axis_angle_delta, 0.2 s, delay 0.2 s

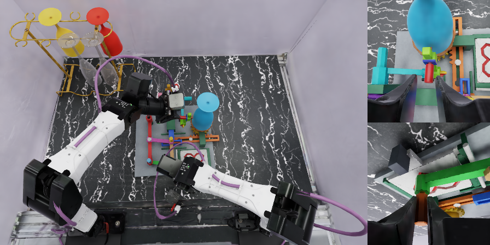R 189 -56 71, 10 -6 -99, 51 86 0, 15. L 371 0 182, 11 -86 -49, -99 -7 -11, 26. Camera 73 -3 839, 37 -2 -93, -2 -100 1

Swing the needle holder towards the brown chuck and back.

right position: 0.5 1.0 0.2; rotation: 0.91 0.29 0.30 1.7; gripper: 0.0
left position: 0.0 0.0 0.0; rotation: 0.49 0.42 -0.76 0.1
